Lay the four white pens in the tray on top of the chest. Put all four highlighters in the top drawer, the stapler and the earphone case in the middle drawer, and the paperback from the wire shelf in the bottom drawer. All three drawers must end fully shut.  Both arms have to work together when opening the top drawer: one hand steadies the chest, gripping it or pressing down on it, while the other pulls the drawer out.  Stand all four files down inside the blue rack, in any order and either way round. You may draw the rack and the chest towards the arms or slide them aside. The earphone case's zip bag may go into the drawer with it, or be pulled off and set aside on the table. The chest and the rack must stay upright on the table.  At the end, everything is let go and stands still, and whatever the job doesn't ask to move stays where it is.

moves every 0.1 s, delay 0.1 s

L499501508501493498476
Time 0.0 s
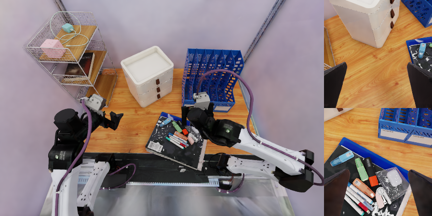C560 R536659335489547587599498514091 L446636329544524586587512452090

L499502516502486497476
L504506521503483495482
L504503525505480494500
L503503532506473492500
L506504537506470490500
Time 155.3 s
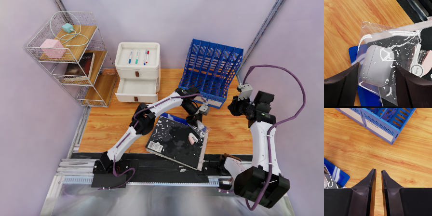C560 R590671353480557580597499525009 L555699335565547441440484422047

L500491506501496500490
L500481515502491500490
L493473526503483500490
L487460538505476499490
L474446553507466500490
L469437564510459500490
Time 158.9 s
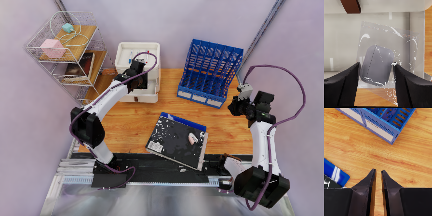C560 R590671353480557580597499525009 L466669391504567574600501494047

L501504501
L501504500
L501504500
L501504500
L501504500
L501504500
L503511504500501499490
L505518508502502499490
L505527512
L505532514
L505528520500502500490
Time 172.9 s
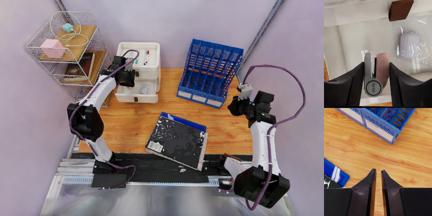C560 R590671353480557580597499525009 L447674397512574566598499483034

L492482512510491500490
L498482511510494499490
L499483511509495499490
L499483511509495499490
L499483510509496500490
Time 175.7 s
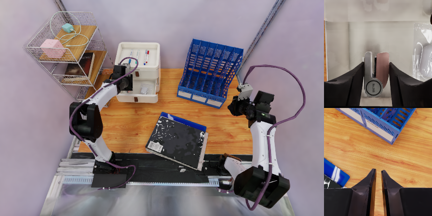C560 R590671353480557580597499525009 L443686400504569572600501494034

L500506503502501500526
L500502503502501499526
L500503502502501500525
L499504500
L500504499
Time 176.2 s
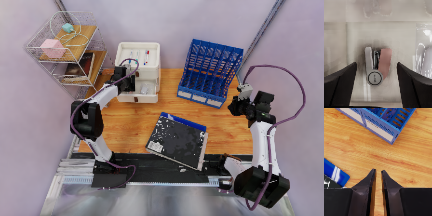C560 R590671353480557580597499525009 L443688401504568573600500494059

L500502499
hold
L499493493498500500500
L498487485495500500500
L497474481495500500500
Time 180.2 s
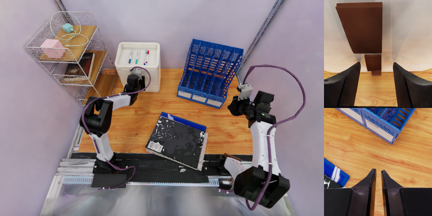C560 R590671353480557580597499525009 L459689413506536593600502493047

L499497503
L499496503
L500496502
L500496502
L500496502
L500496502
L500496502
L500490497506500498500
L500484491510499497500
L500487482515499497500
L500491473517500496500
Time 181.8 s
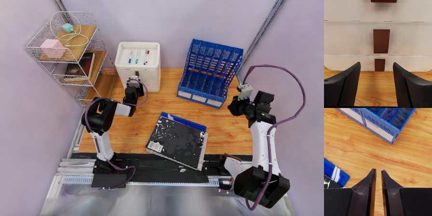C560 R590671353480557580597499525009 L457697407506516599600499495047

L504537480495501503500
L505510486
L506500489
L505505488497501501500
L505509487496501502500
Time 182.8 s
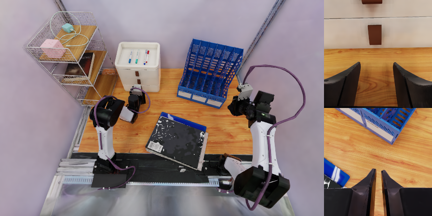C560 R590671353480557580597499525009 L458707402507520598600502493047

L498499500
L498502499
L498503499
L499503499
hold
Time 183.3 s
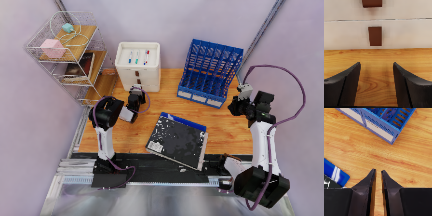C560 R590671353480557580597499525009 L458706402507520598600502493047

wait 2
L500502510499499500500
L501503520
L501502526
L501501531
L499507526
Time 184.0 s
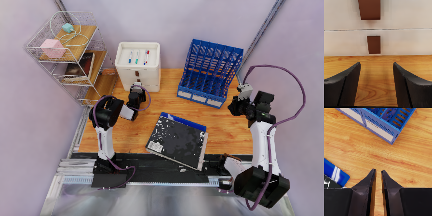C560 R590671353480557580597499525009 L459703407506518598600501494047

L499511522498500500500
L500512516
L501511511
L501511507498501500460
L502509506498501500460
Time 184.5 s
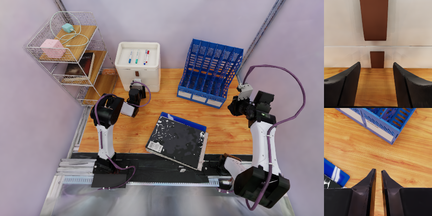C560 R590671353480557580597499525009 L458704411504519598600502495035

L502509506499501500466
L501508507499501500482
L501508506499501500482
L501508505499501500482
L500508501
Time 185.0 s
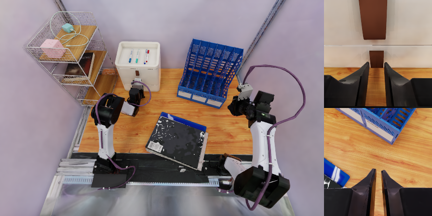C560 R590671353480557580597499525009 L459704413505519598600501495020

L500508499
L500508498
L500508498
L500508498
L500508498
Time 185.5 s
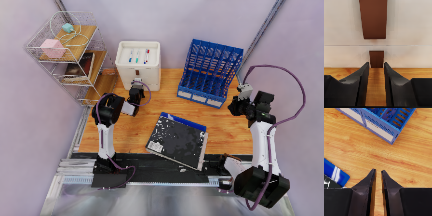C560 R590671353480557580597499525009 L459704414505518598600501495020

L500508497
L500508497
L500508497
L500508497
L500507497
L500508497
L500507497
L499504484499500500490
L498500472501499499490
L497500454
L496499440
L494500432498498500490
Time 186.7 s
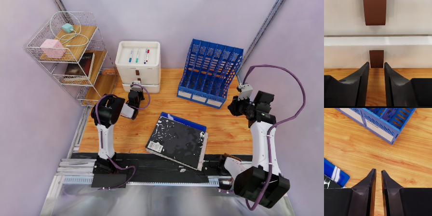C560 R590671353480557580597499525009 L458704407507516599600501493020

L493501431498497500490
L494501437498497500490
L494502444497497500490
L495503451497497501490
L495505454496498501490
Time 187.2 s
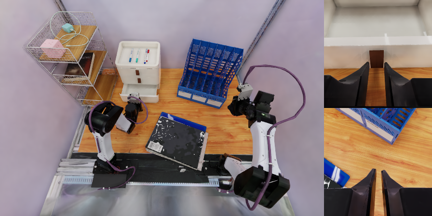C560 R590671353480557580597499525009 L457704384507517598600501493020

L496505466496498501490
L497505477497498501490
L497504486497498501490
L497505487497498501490
L497505487497498501490
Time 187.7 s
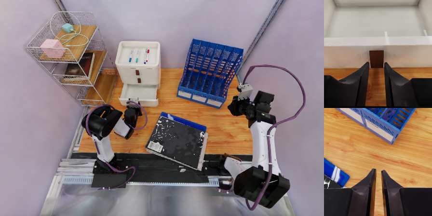C560 R590671353480557580597499525009 L457704379507517598600501493020

L497505487497498501490
L497504489497498501490
L498504493497498501490
L498504497
L498504498
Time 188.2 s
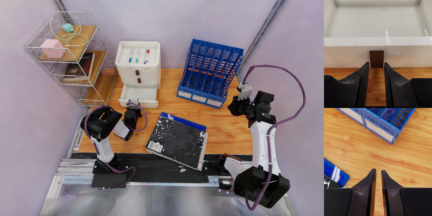C560 R590671353480557580597499525009 L457704376506519598600501494020

L498504499
L498504499
L498504499
L498504499
L498503499
L498503499
L498502500
L498502500
L498502500
L498502500
L498502500
L498502500
L498502500
L498502500
L498502500
L499502500
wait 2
L499502500500500500524
L499502500500500500524
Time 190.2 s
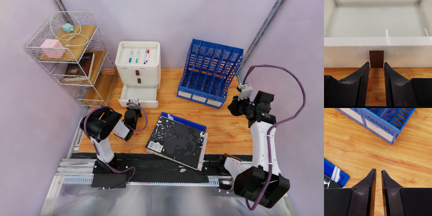C560 R590671353480557580597499525009 L457705376506519598600501494020

L499501500500500500522
L507484506507502497500
L511470512512503494500
L511471512512503494500
L510471513512502494500
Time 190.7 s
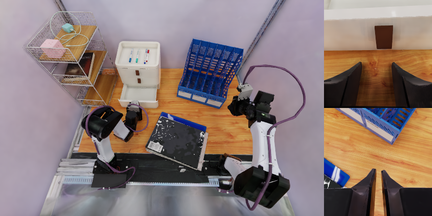C560 R590671353480557580597499525009 L454713372502530595600507496043

L506473497507502497500
L501476481501501502500
L499467479497499508500
L497467479493497514500
L496463489491495519500
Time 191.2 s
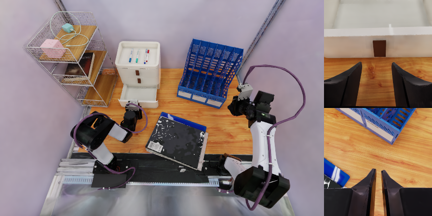C560 R590671353480557580597499525009 L456701370504524597600505495043

L495459496491494522500
L487449507492493523540
L478443513493493524540
L462446523494492524531
L451450530495492524500
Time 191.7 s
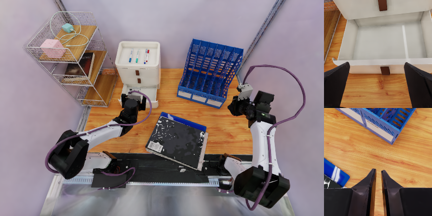C560 R590671353480557580597499525009 L456675374495523597598521500082

L441459533495491523500
L442462535494494522500
L445464538494496522500
L446466542494497522500
L446474545492497526500
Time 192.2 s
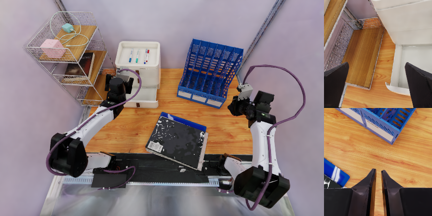C560 R590671353480557580597499525009 L432655388475520595590542515084

L445480548490497529500
L451491546490497527500
L456499542490497523500
L474502527493499516500
L488499516496501510500
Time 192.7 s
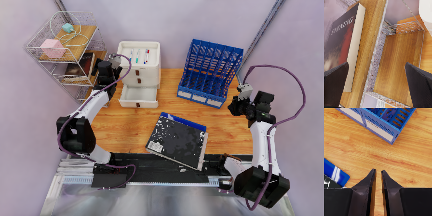C560 R590671353480557580597499525009 L411650404461521590574566516084

L498495507499502505500
L501492505501502503500
L501493505
L501494505
L501494505
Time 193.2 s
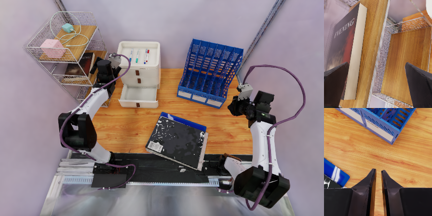C560 R590671353480557580597499525009 L409650405461522589570571513084

L501496504
L500499503
L500502502
L500502501
hold
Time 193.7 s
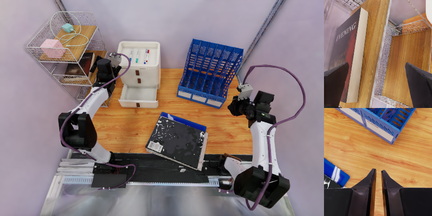C560 R590671353480557580597499525009 L410649406462521590569571513084

hold
hold
hold
hold
hold
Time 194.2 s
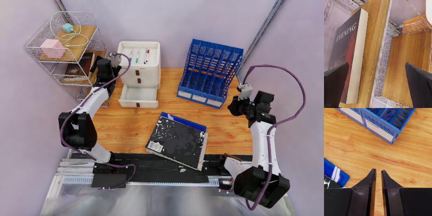C560 R590671353480557580597499525009 L410649407462521590569571513084

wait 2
L490502502501498496507
L481503504503496493507
L472505507504495491505
L468505509505494490500
L472503510505495490500
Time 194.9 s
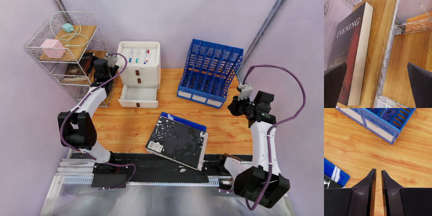C560 R590671353480557580597499525009 L402651407458521588572567518090

L476501509506496491500
L481500507505498494500
L483501505503499496500
L490501505502500497500
L495500504
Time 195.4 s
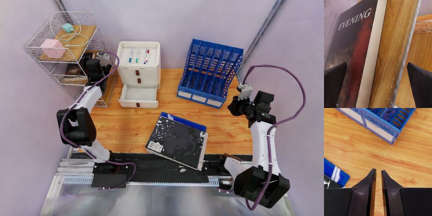C560 R590671353480557580597499525009 L393652408455521587574563523090

L501500504502501499477
L502501504502501500477
L504503503499502504472
L506504503497502505478
L508504503496502508472
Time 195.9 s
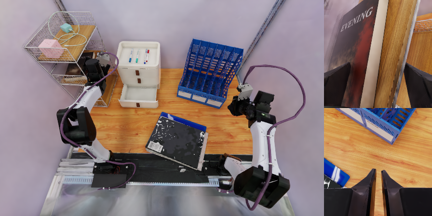C560 R590671353480557580597499525009 L393652409455520587570568520075

L509504503495502510475
L508504502493502515471
L508503502491503519474
L508503502489504524471
L508503501488504527475
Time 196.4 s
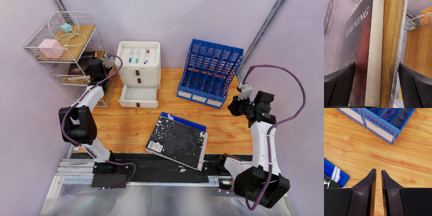C560 R590671353480557580597499525009 L396652410456521587556582508058

L509505501487505529472
L510508500486505529476
L507507500489503521479
L504506499493502513482
L502505499496501507484
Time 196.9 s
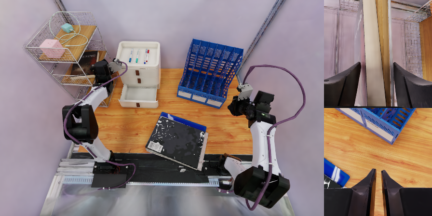C560 R590671353480557580597499525009 L398653411456520587532595494046

L501505498497500505484
L501505498498500504485
L501505498498500503490
L500505498498500503490
L500505498
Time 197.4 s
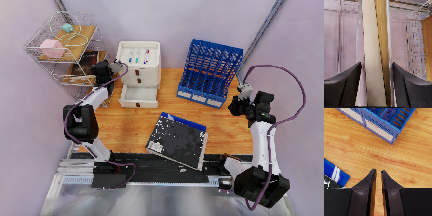C560 R590671353480557580597499525009 L399653411456519588529596493044

L500504498
L499504498
L499504499
L499504499
L499504498
L499504499498499500530
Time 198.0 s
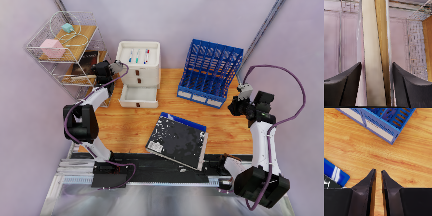C560 R590671353480557580597499525009 L399653411456519588528596493044

L499504499498499500530
L500504499498500499526
L501503500
L502501501
L502499502
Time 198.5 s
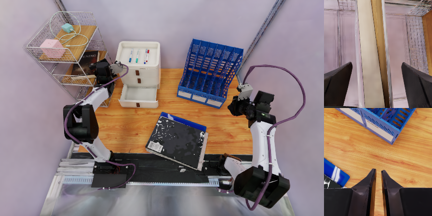C560 R590671353480557580597499525009 L398655410454521586526596490073

L502499502502501498500
L501500504508498485518
L500500505513495472518
L499498508517494465513
L498492511519493463500
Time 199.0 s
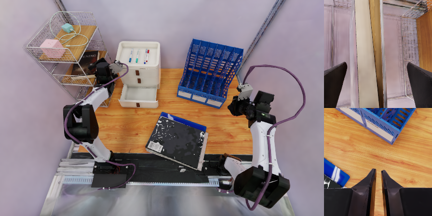C560 R590671353480557580597499525009 L399657410455523586541591497090

L495486512520493463500
L494484512520493464500
L493485511518494468500
L492486511516495473500
L489491509511497483500
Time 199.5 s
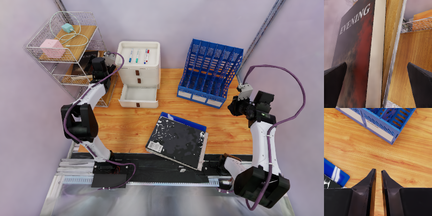C560 R590671353480557580597499525009 L397654413455522587571568519090

L485495507507499491500
L487497505504500496500
L488498505503499498500
L490500504502499499478
L492502503502499499478
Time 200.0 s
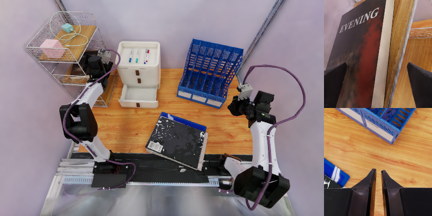C560 R590671353480557580597499525009 L395652414456521588575562523085

L495503504499499503475
L499506503497500504484
L501506504496500507478
L502507504495501509481
L503506504494501511477
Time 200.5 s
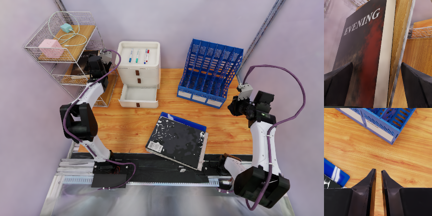C560 R590671353480557580597499525009 L395652415457520588571568520069

L503506503493501513480
L503506503491502517476
L503506503489503522478
L503505503487503525476
L503505502486504528479
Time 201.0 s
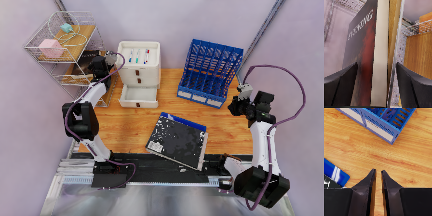C560 R590671353480557580597499525009 L397652416456520588557582510054

L504507502486504527477
L504509502487504526480
L502507501491502519483
L499506501494501512484
L497506500496500508486
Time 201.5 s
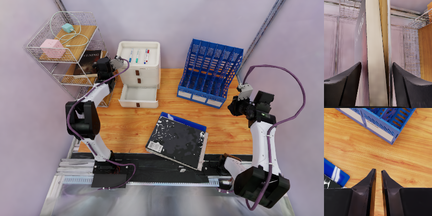C560 R590671353480557580597499525009 L400653416457520588534594495044

L497506500496500505486
L497506500497500505486
L497505500497499504490
L497505500497499504490
L497505500498499502490
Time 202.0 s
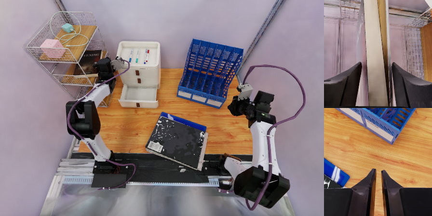C560 R590671353480557580597499525009 L400653416456520588530595494043

L497505500
L497505500
L497505500
L497505500
L498505500
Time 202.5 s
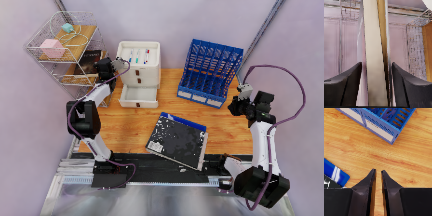C560 R590671353480557580597499525009 L400653416456519588528596493043

L498504500
L498504500
L498504500
L498504500
L498504500
L498504500
L498504499
L498504500
L498504499499500500531
L498504499499500500531
L499503499499500500527
L506490500
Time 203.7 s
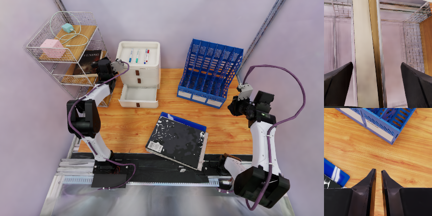C560 R590671353480557580597499525009 L398657416455522586528596490072

L507490499
L507490499
L507490499
L506491498508498486517
L503492496513496474517
L500489495517494466513
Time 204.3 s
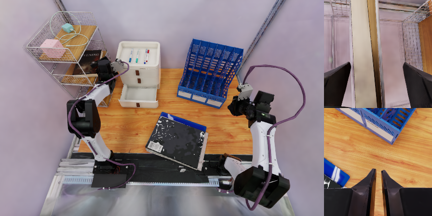C560 R590671353480557580597499525009 L398658416455523586532594492084

L498483494520493464500
L495482494519492464500
L492482495519491464500
L488484495516492469500
L485485495514493473500
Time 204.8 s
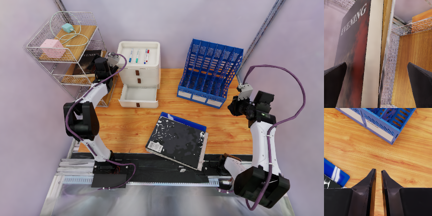C560 R590671353480557580597499525009 L400655416458522588565575512091

L480490495509494483500
L477494496505495491500
L479496497502496496500
L482497498501496498500
L486500498500497500476
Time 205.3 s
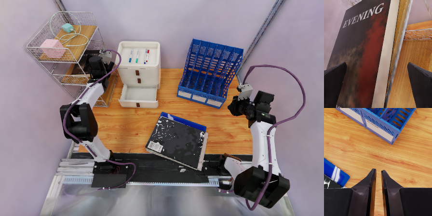C560 R590671353480557580597499525009 L397653415459520589576561521091

L489501498500497501476
L492503498497498505472
L498507499494499509482
L500506499492500512477
L501507500492500514480
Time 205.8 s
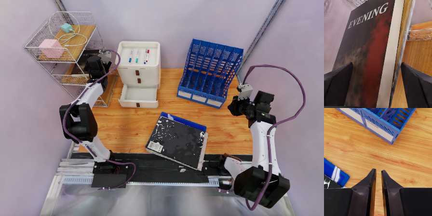C560 R590671353480557580597499525009 L396651415458519589572567519067

L501507500490500519475
L501506500488501524478
L502505501486502529475
L501505501485502532479
L501507501484502533476
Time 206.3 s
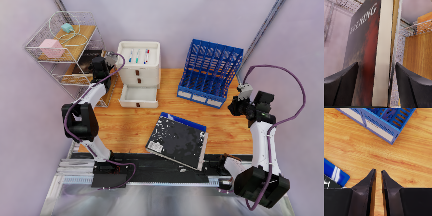C560 R590671353480557580597499525009 L399652415459520589556582507052

L501508501484502533479
L498507501488501525482
L496506500492499517484
L495506500494498511486
L494506500496498508486
